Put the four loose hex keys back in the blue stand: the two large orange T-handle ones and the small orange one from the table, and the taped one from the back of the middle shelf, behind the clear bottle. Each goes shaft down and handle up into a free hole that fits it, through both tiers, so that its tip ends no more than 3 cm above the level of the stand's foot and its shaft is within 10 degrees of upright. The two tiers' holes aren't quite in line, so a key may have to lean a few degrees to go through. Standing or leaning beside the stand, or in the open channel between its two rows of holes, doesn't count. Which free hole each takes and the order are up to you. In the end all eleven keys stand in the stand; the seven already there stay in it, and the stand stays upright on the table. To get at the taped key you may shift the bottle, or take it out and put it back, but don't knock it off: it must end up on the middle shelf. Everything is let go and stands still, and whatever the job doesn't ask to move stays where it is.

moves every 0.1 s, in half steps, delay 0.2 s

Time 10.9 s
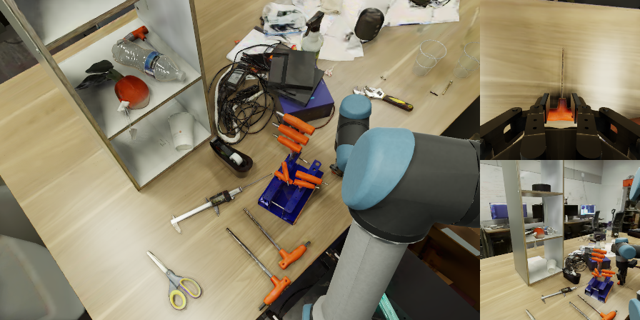C562 R578755378511599489431500428028

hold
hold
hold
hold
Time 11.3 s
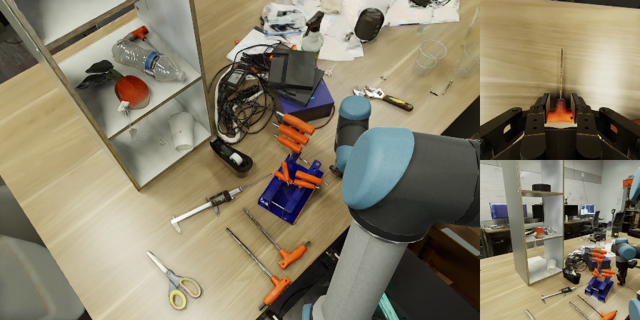C562 R578755377511599488431499428028

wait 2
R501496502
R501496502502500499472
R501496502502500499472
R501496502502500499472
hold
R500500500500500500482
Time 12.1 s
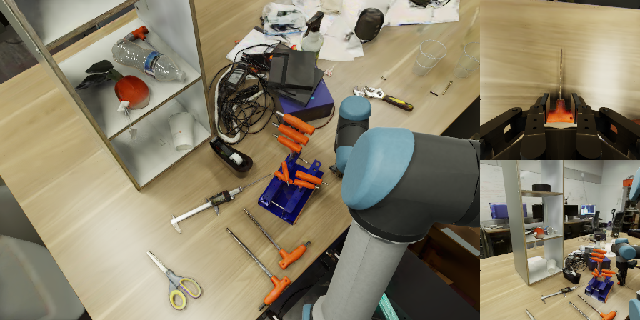C562 R578755377511599489431500427023

R500500500500500500488
R500500500500500500488
R500500500500500500488
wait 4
R493454498493492504490
R486408496488484510490
R475366493482474518490
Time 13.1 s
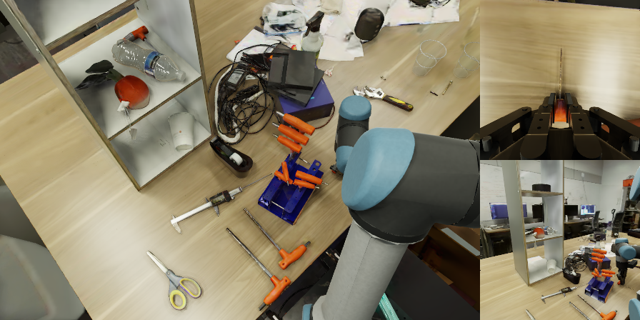C562 R578755377512599489431500427012

R465336490478466523490
R459322487475460528490
R465358490480468523490
R463356488478466523490
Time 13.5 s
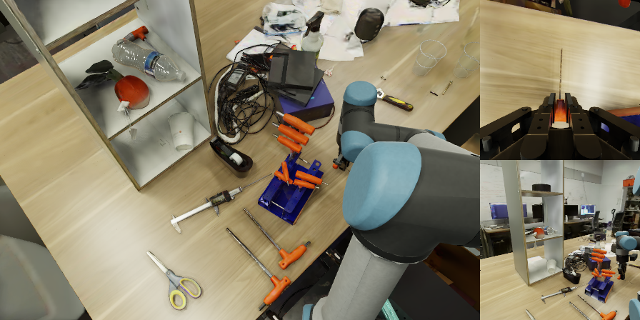C562 R576741376507598483439491422012

R461350487476464526490
R454336487473460527490
R463368488480468523490
R472406492486478517490
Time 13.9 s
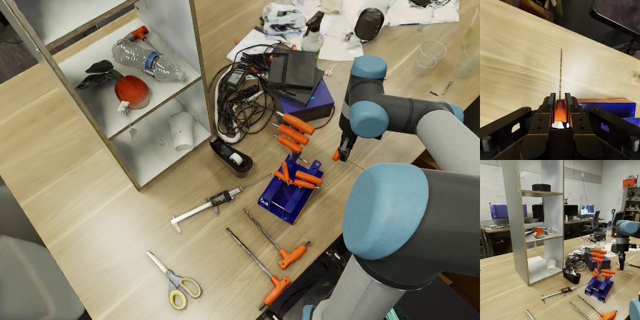C562 R571723375500597474452477415012

R484444494493488511490
R491470498497494505490
R496484501
R499492502
